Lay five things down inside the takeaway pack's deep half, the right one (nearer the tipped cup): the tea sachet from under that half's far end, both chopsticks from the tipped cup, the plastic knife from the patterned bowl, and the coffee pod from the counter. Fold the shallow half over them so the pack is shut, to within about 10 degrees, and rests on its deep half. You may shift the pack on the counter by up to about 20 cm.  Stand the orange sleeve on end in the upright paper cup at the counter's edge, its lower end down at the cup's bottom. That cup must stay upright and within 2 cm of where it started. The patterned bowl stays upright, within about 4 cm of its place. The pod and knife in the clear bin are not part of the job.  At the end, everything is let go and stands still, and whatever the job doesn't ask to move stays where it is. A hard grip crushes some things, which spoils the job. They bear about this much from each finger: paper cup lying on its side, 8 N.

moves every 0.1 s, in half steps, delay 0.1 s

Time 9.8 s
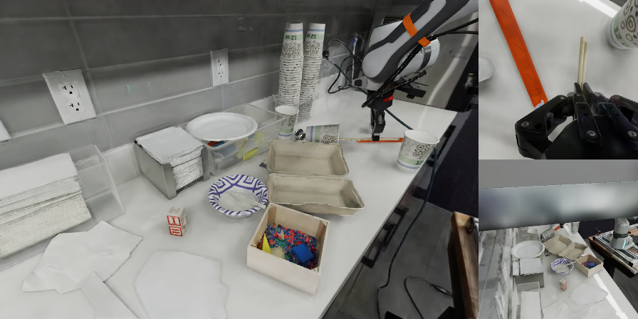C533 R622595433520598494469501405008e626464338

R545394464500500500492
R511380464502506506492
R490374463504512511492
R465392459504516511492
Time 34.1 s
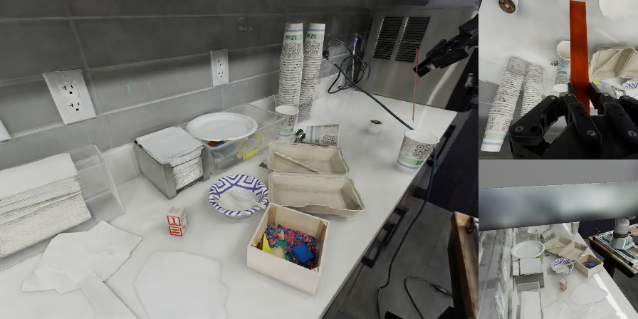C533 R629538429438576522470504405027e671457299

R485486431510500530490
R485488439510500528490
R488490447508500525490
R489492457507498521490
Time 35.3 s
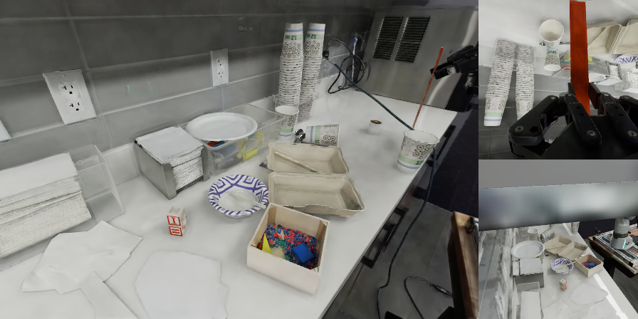C533 R629535412424558529465500406027e683467278

R492498490504496507490
R493498492504496507490
R493500492504496507490
R494500494504496505490
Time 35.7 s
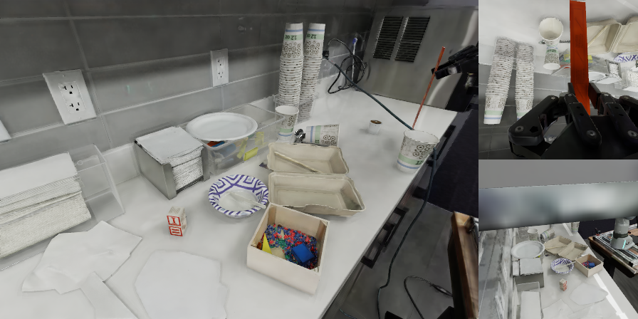C533 R628535411423556530465501406027e683468276

R494498494502498506490
R494496496
R495496498
R496498499
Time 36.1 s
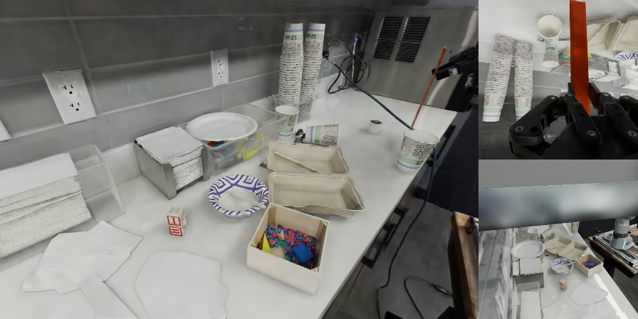C533 R628535410421554530465501406027e684468275

hold
hold
hold
hold
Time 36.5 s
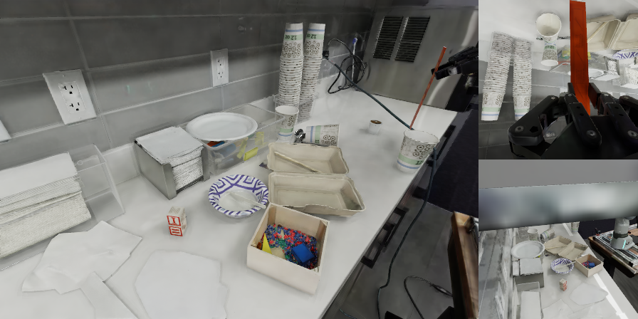C533 R627535410421553530466501406027e685469275

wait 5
R523506494
R544514487
R553536482499498496490
R554558477497498491490
R533578480495496487490
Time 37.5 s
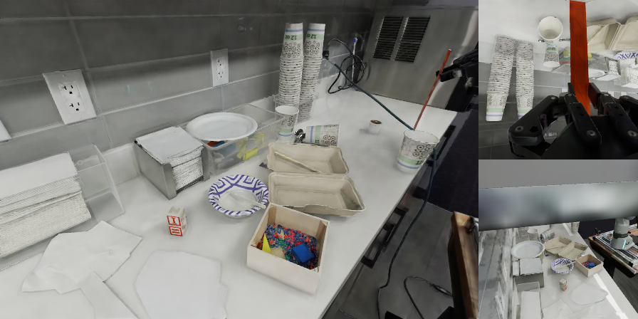C533 R632537410421553530465501406027e685469275

R514596485494496483490
R503602490493496481490
R499600498495498480490
R498582501496498482490
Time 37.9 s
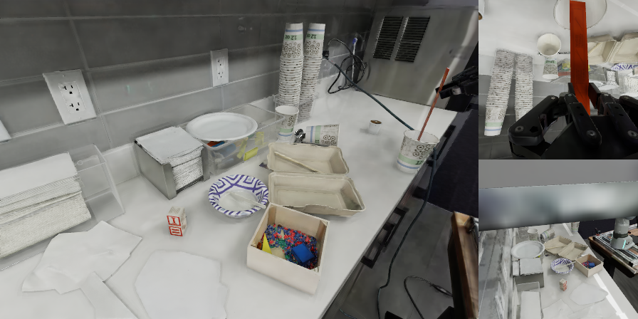C533 R634547408422556529465500406027e685468277

R499568503497498484490
R501556504498498488490
R501548504499498490490
R503540503499500492490
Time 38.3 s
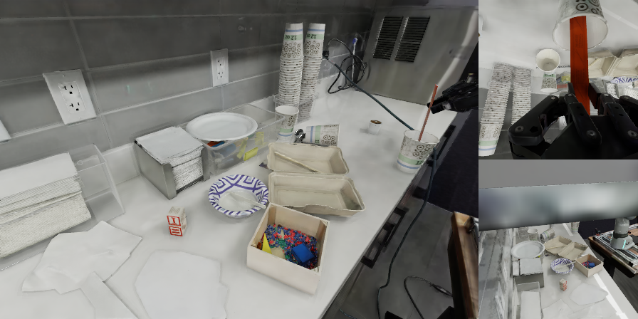C533 R633558408427562527466500406027e684465283

R501534504500500494490
R501526502
R501524502
R503524501e491492516
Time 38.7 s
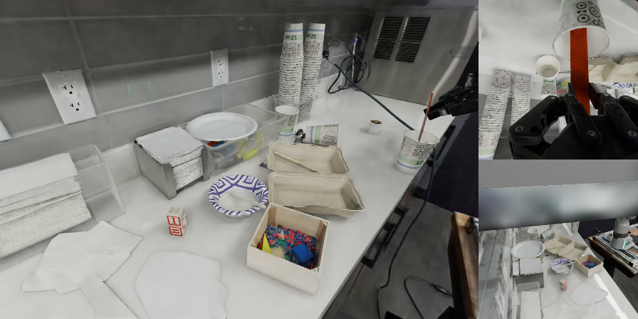C533 R633562408428564526466500406027e684464287

R503524501e491492518
R503524501
R503520501
R503514501
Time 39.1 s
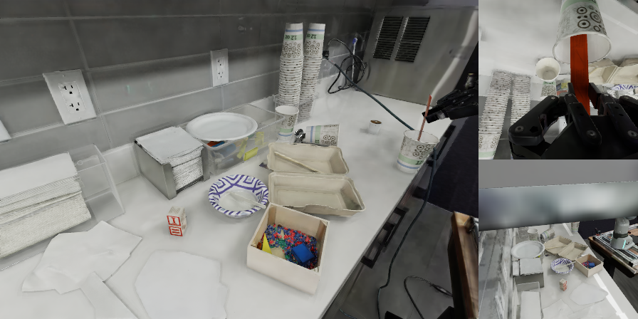C533 R633565408428564526466500406027e683463288

R501510502
R501506502
R501506502501500497523
R503506501501500497523
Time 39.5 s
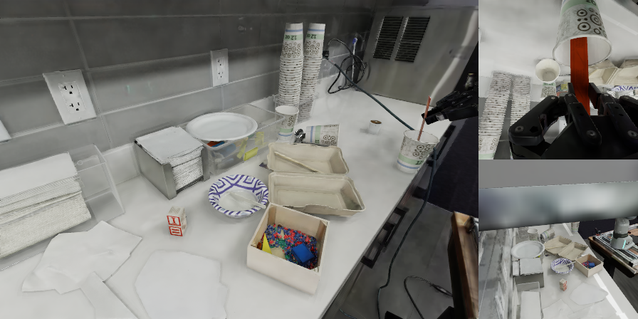C533 R633565408428564526466500406027e683463289

R502504499501500497523
R500504500499500498516
R500502500500500500506
hold
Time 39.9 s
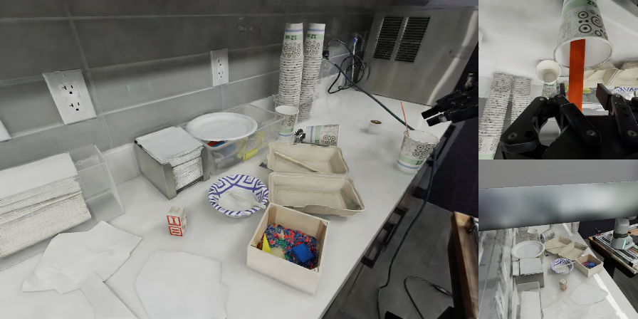C533 R634566409429565526466501406050e683463289

hold
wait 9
R516484492
R533468486
R549446481497504499500
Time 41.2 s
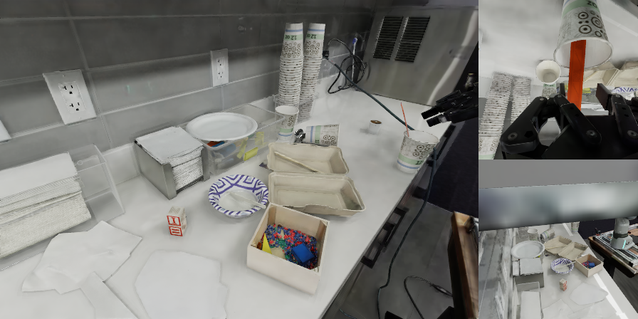C533 R634566409429565527466501406050e682463289

R560426477495506498500
R543422496489516493511
R526426514482524491511
R505448540476532487512
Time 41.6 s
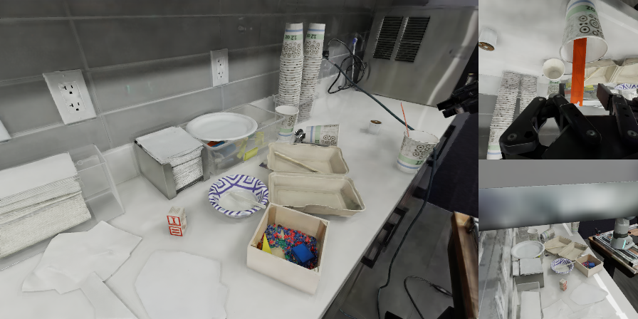C533 R642558409431566530461501408056e680464282

R498470562469536483500
R500490578468540479505
R503504590465542478500
R506512597464544476500
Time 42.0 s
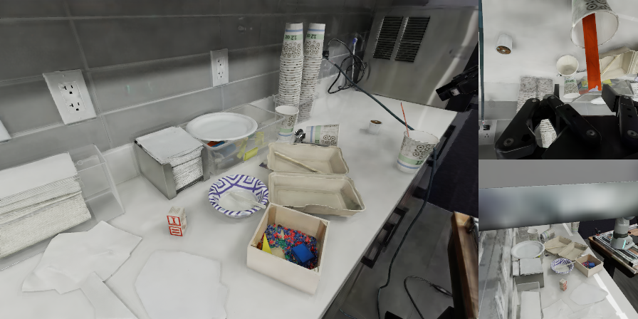C533 R640551417439572534446493416065e675461284

R507516601465546478500
R508516603465546478500
R510516602465546478500
R511516604465546478505
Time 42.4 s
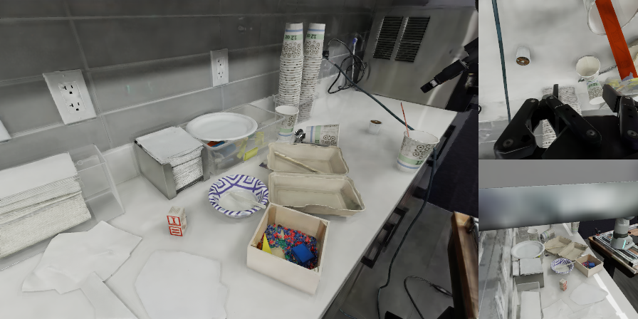C533 R639551431452581534428487432067e666456298

R511516606467546478505
R511526604467548478506
R509534600465548478500
R509550592463548479500
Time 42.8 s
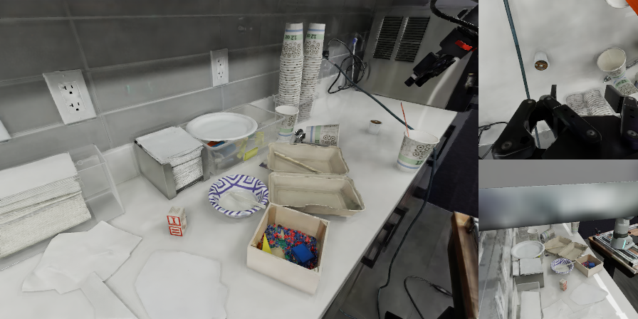C533 R639552445467589531414485451072e657455312

R508562586463548479500
R510574577463548479500
R510582571466548480500
R510586566466548480500
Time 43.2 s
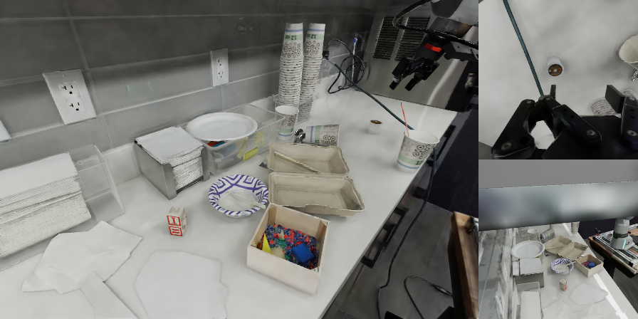C533 R639560457481595523404487473073e649458329

R508586565466548480500
R505584564468548479500
R504580562469546479500
R507560546475534483500
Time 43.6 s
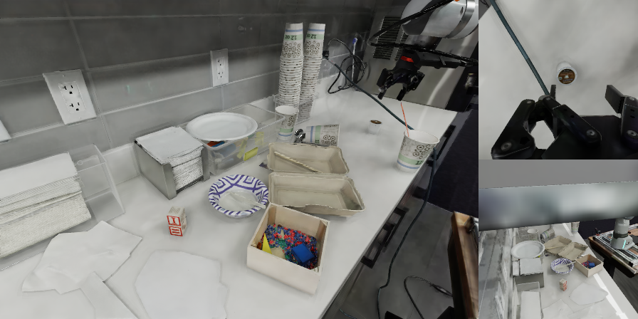C533 R639571464491599513401491494073e643463343

R510556535480526486500
R515550525485520488500
R516546516488518489500
R514540510489516491500
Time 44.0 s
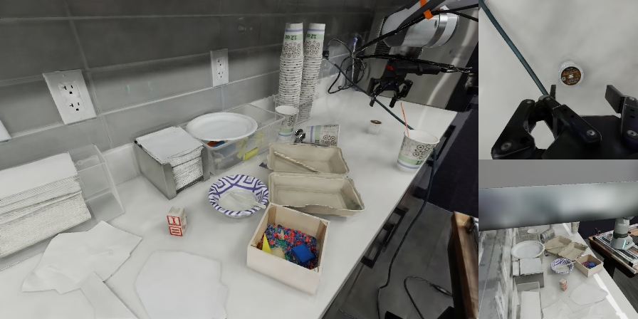C533 R638581471497600505400497507073e637471355

R512534504489514493500
R508530499492512494500
R508526497492510496500
R507524496492508496500
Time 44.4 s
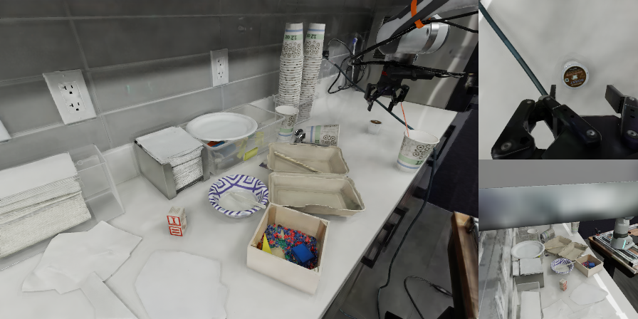C533 R639586472500600503401499510073e636475358

R507522496493508498500
R505524496495508498500
R505520496495510498500
R506516498496510499500
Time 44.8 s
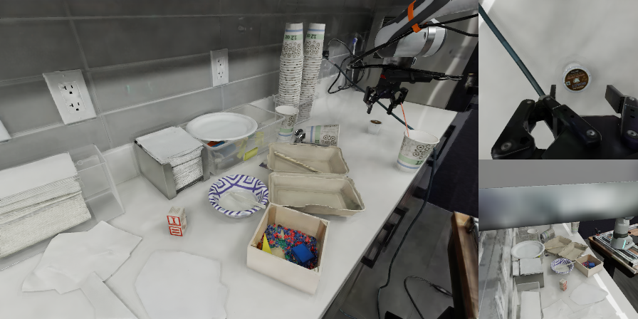C533 R639589472500600502401500511073e635476359

R504510499497508499500
R504508499497508499500
R504506499497508499500
R504506499497508499500
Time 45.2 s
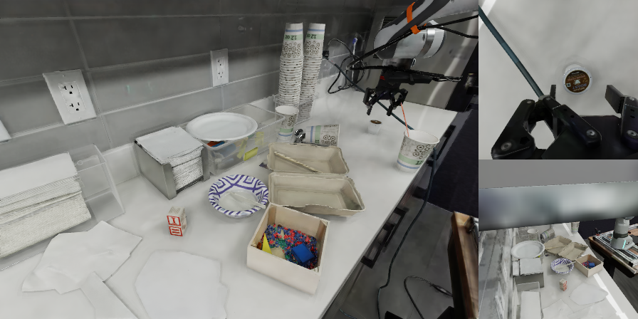C533 R639590472501600502401500511073e635476360

R504506499497506499500
R504504499
R504502499
hold
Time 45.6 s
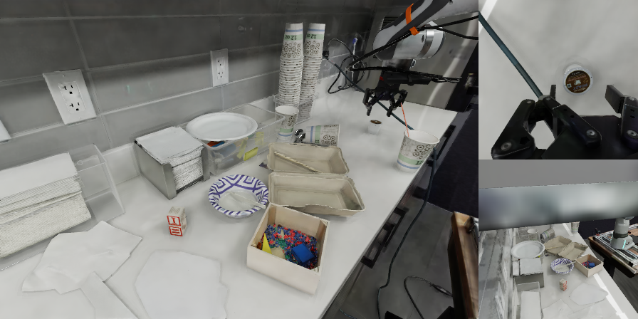C533 R639590472501600501401501514073e635477360

R503498497
R503498497
hold
hold
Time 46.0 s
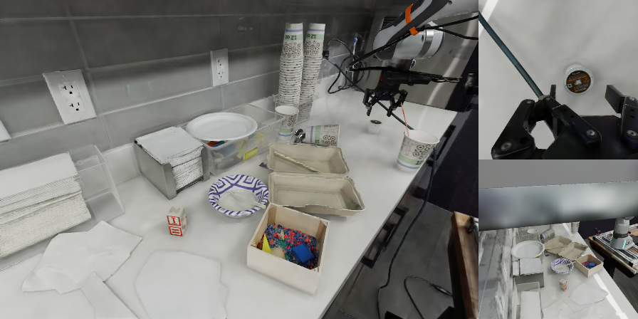C533 R640590472501600501401501514073e635477361

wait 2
R499516498
R497528497
R497530497
R496534499
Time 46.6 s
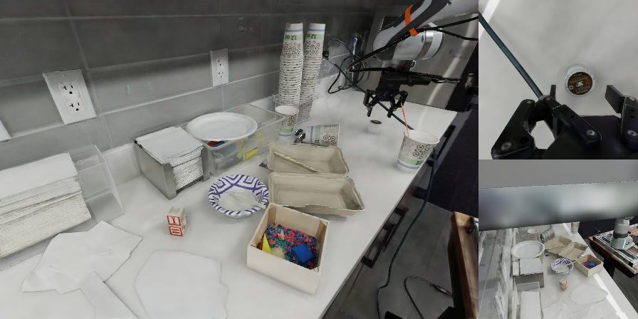C533 R640592471501600499401501515073e635477361

R494532502
R493530504
R491528505
R491524505
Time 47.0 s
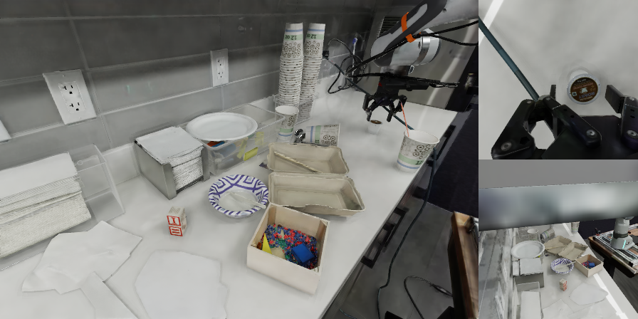C533 R641596471503600498401503514073e634479363

R489522506506500504500
R489522506506500504500
R489522504504500505500
R489518504504500505500
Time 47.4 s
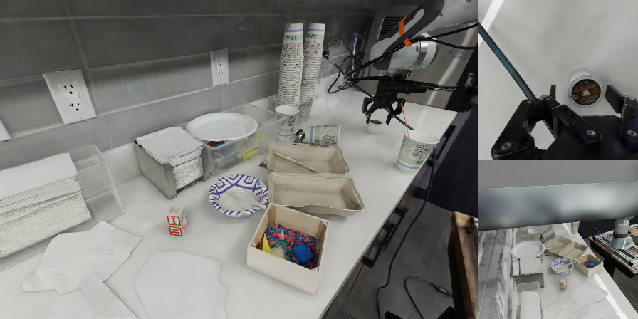C533 R641598471503600498401503515073e634480364

R489512504504500505500
R489508506506498504460
R489504506506498504460
R489504506506498504460
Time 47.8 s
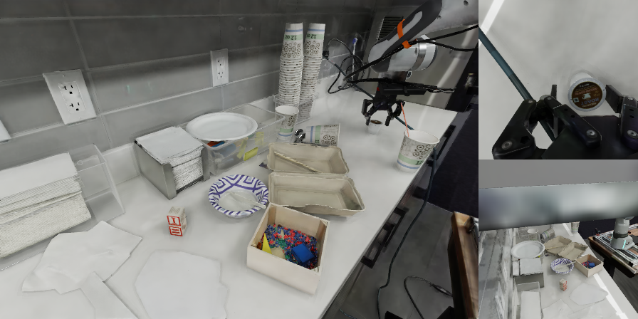C533 R641600471503600498401503515071e633481364

R489504504504498505460
R492504501504498505460
R495506498501498504460
R496506495501498502460
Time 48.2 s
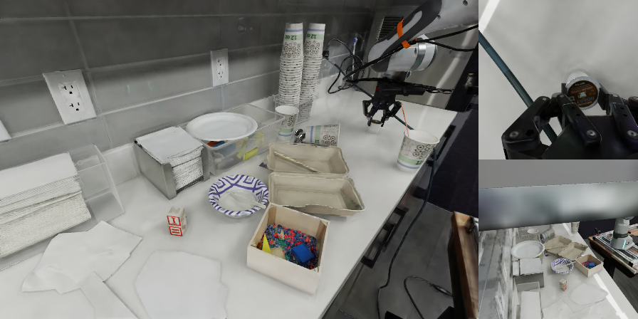C533 R640600472502600500401502515045e633481364

R498506494501500502460
R497506492
R497506492
R497506492
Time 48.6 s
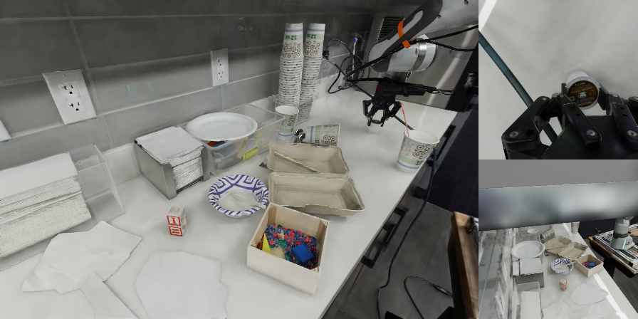C533 R640600472501600501401501514045e634481364

R497506492
R497506492
R497506492
R497506492
R497506492
R497506492
R497506492
R497506492
R497506492
R497504492
R497504492
R497506492
R497506492
R497504492
R495480491
R494456489
R480436477
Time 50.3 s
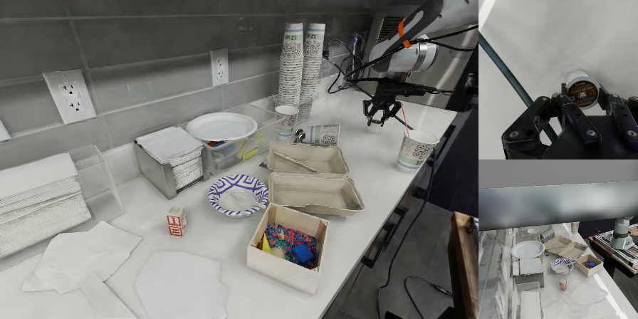C533 R640600472501600501401501514045e634480363

R467418465
R453412451
R448414440
R451420430498502494490
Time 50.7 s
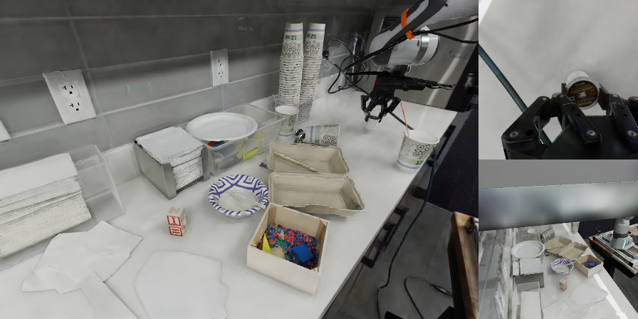C533 R633593469498600501401498513045e634476359

R454426429497504492490
R456430426497504492490
R458434428497506492490
R458440428498506494490
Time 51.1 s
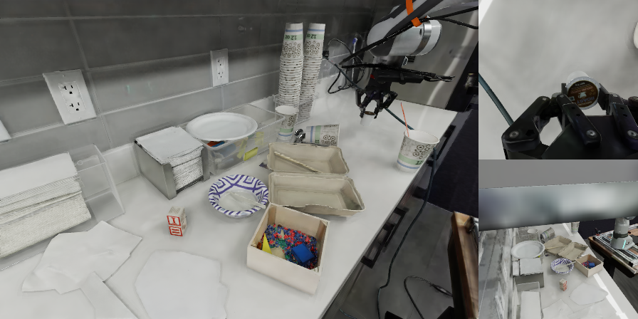C533 R624586462498600501401498512045e633470352

R456444428498506494490
R456450428498506494490
R456454428500506494490
R454460429500506494490
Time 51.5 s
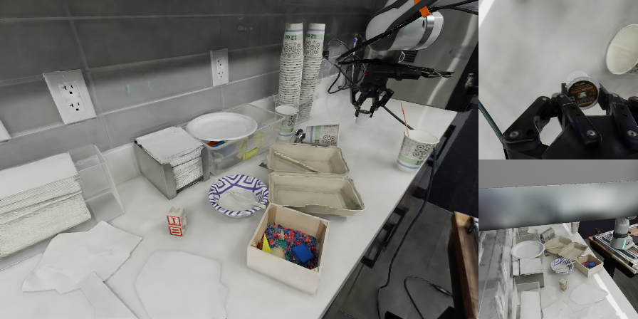C533 R612581451498600500401498512045e634465343

R452466430500506494490
R451470432500506494490
R450474435501506496490
R450476435502504495490
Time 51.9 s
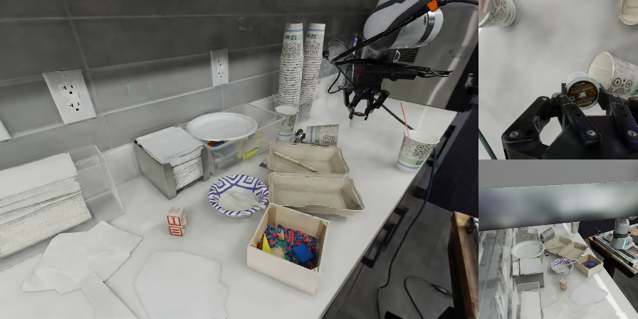C533 R603579441499600499401499512045e634462337

R449478437502504495490
R448480440504506494490
R446482442505506496490
R447486444505506496490
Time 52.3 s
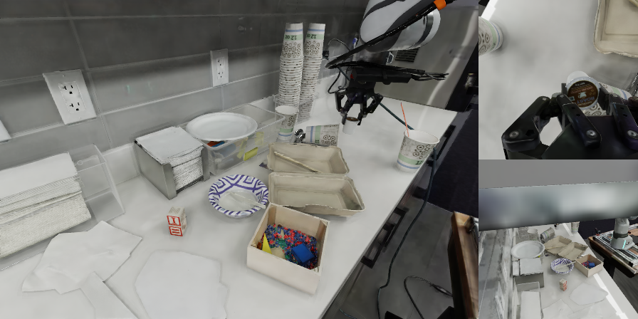C533 R592579429499600498401499512045e635460332

R448488446505506496490
R448492448505506496490
R446494449505506496490
R447496451505506496490
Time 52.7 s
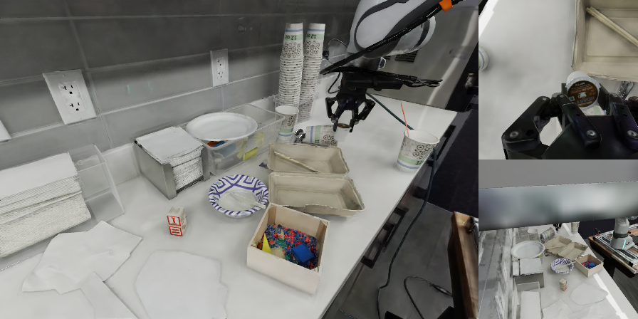C533 R581581419499600497401499512045e635459328

R445498451505506496490
R446502453505504496490
R446504455505504496490
R459522468507506496490
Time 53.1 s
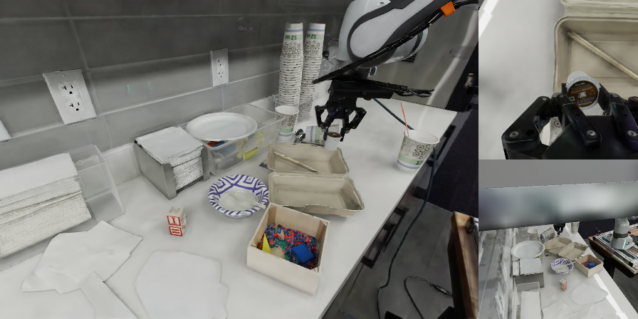C533 R571584409499600497401500512045e633459327

R473534482507506496490
R486534496505506496490
R497536510505506496490
R500532519505506496490
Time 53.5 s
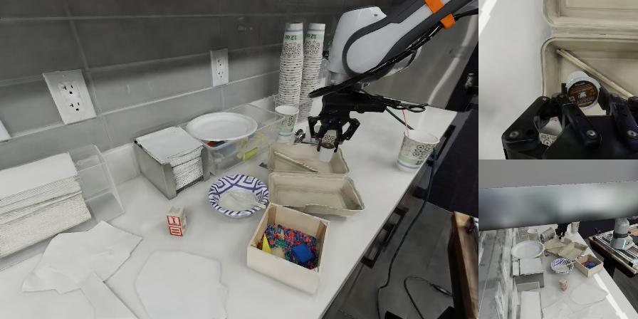C533 R566589403499600498401499512045e631459326

R498528520505506496490
R498522520504506499490
R496514518504506499490
R496510518504506499490
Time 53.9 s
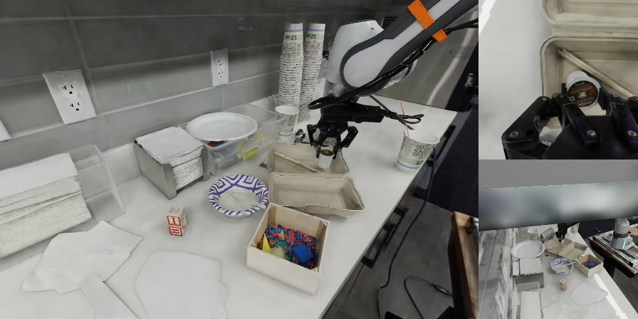C533 R567595403500600498401500512045e628460328

R495508516502506499490
R495508516502506499490
R495510516502506499490
R493508517
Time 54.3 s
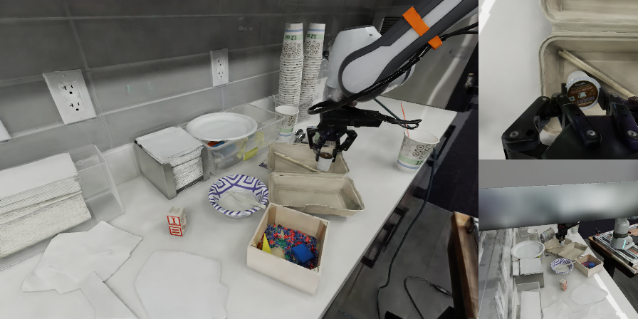C533 R567598403500600499401500512045e627461329

R493504517
R493498517
R493498517502504499519
R493498517502504499519
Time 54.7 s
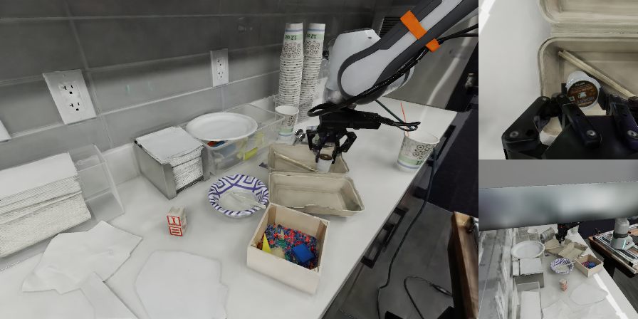C533 R567599403500600499401500512045e626461330

R493498517502504499519
R494498515502504499513
R496494514
R498494511
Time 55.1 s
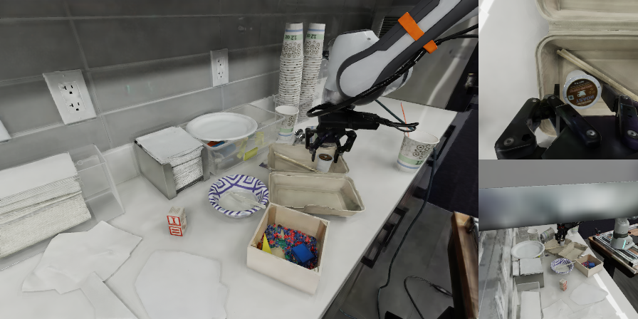C533 R566599404500600499401500513064e625462330

R498494507
hold
hold
R502500495
